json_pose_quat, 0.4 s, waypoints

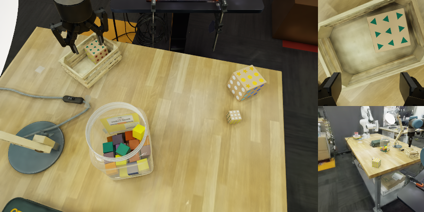R 451 -309 127, -3 -7 -100, -51 86 -5, 62. Camera 865 -112 557, -45 0 -89, 1 100 0
{"arm": {"position": [0.451, -0.309, 0.127], "rotation": [0.025, 0.262, -0.964, 0.032], "gripper": 0.062}}

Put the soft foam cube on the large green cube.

{"arm": {"position": [0.396, -0.314, 0.101], "rotation": [0.042, 0.368, -0.929, 0.015]}}
